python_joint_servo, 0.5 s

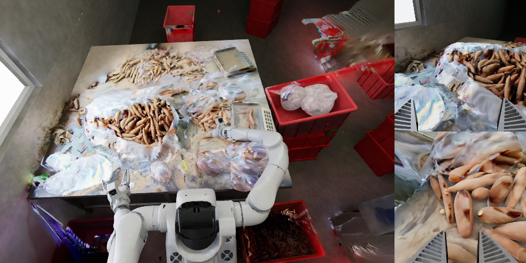R joints 43 -38 -131 -83 122 -7 -14, 706 -123 80, 58 29 -76, 29 -95 -14, 45. L joints 151 3 -34 -174 -44 4 25, 273 440 325, 84 40 -37, 44 -90 0, 119. Camera -169 -12 1364, 56 0 -83, -4 -100 -3
right.servo_j([0.745, -0.655, -2.281, -1.441, 2.131, -0.125, -0.242])
right.gripper.move(0.045)
left.servo_j([2.635, 0.054, -0.599, -3.034, -0.765, 0.063, 0.429])
left.gripper.move(0.119)

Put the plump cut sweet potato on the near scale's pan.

right.servo_j([0.729, -0.589, -2.293, -1.446, 2.094, -0.087, -0.361])
right.gripper.move(0.046)
